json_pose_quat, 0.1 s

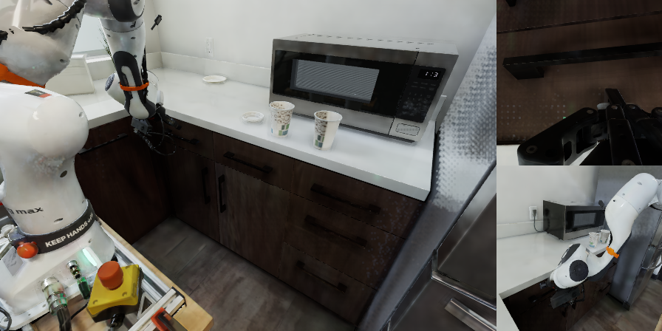R 582 391 -71, 70 -7 -71, 10 99 0, 0. Camera -44 -509 405, 66 51 -55, 62 -78 2
{"arm": {"position": [0.582, 0.391, -0.071], "rotation": [0.377, 0.047, 0.925, -0.018], "gripper": 0.000}}

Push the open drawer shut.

{"arm": {"position": [0.584, 0.390, -0.069], "rotation": [0.382, 0.044, 0.923, -0.017]}}
